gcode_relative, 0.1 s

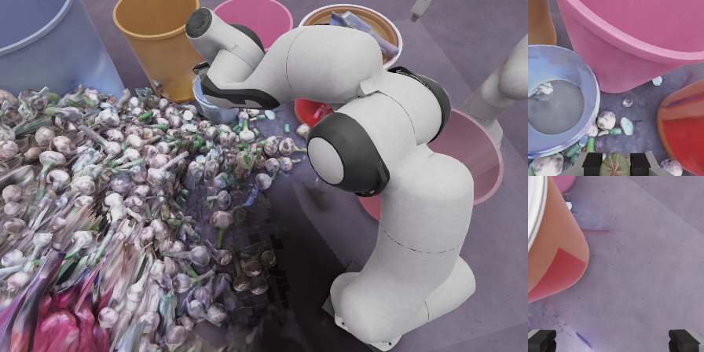R 337 -376 357, 11 -2 -99, 4 -100 3, 78. L 665 110 256, 6 -42 -90, -67 -69 28, 19. Camera 189 563 900, 28 -33 -90, -77 -63 -1

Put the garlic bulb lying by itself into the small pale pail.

T2 G91 G1 X13.5 Y0.4 Z-0.4 A-0.1 B-3.4 C-5.5 S0.0
